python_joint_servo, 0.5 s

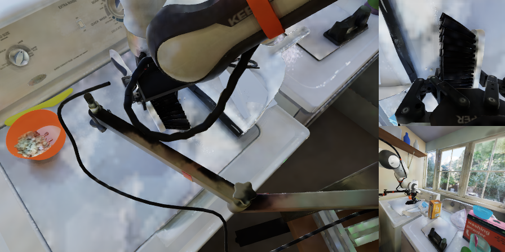R joints 42 32 13 -102 -5 135 46, 543 -385 48, 6 4 -100, 98 17 6, 72. Camera 566 -62 533, -13 -44 -89, -96 28 0
arm.servo_j([0.730, 0.564, 0.225, -1.779, -0.092, 2.358, 0.803])
arm.gripper.move(0.072)

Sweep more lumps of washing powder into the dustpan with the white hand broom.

arm.servo_j([0.675, 0.550, 0.267, -1.860, -0.055, 2.454, 0.679])
arm.gripper.move(0.032)
